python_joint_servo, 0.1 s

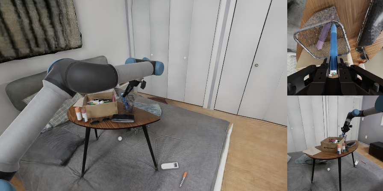R joints -207 -36 42 -77 -59 54, 795 -117 143, -1 58 -82, -100 -6 -3, 11. Camera -145 -395 572, 90 14 -41, 14 -99 -2
arm.servo_j([-3.617, -0.631, 0.731, -1.348, -1.033, 0.940])
arm.gripper.move(0.011)

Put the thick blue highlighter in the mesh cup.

arm.servo_j([-3.619, -0.626, 0.740, -1.359, -1.037, 0.938])
arm.gripper.move(0.000)
